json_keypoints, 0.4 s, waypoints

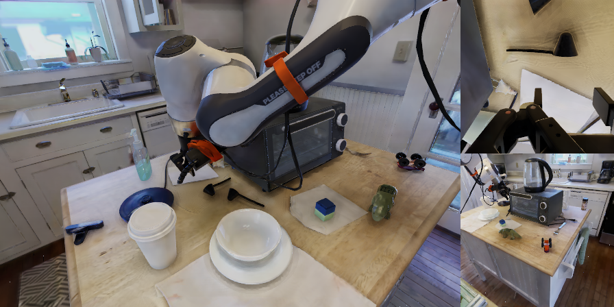R 777 219 97, 35 -24 -90, 5 97 -24, 57. Camera 300 484 418, 70 -54 -47, -64 -77 -5
{"arm": {"points": [734.5, 247.8, 205.0, 775.0, 181.5, 105.8, 778.7, 255.9, 87.3]}}

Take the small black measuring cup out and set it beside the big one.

{"arm": {"points": [731.5, 247.1, 206.8, 770.9, 181.0, 107.2, 774.6, 255.0, 88.8]}}
